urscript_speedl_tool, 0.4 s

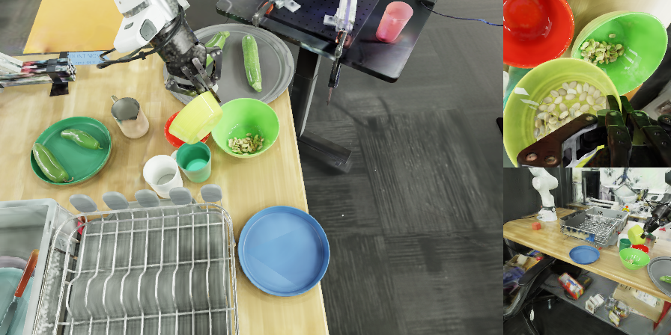R -80 542 431, 45 85 -27, 85 -31 43, 6. Camera 706, 0 89 45, 100 0 0

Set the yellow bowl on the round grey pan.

speedl(in_tool([0.022, -0.008, -0.010, -0.16, -0.30, -0.03]), a=5)
rq_move(255)
